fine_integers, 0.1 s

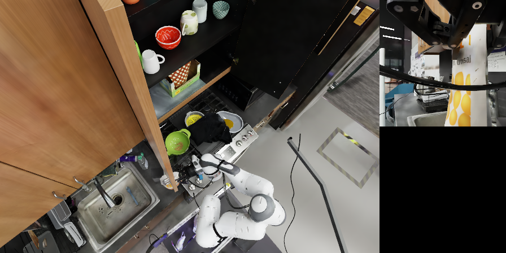R 327 8 436, 32 90 -29, 94 -34 -2, 32. Camera 30 103 1817, 34 -27 -90, -62 -79 0
32687,818,43632,-17167,-11785,-12480,3246

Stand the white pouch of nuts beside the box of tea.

33690,2813,42471,-16963,-11737,-13030,5
